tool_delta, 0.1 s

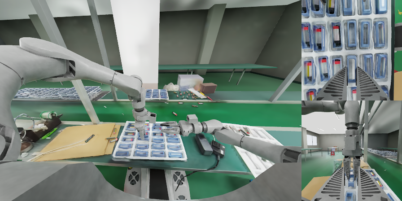R 70 433 389, -100 0 1, 1 0 100, 38. L -65 525 392, 2 100 -1, -9 -1 -100, 25. Base. Camera 577, -1 50 86, 100 2 0

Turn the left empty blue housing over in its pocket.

R500500500500500500501 L505499484501511500475 B500500500
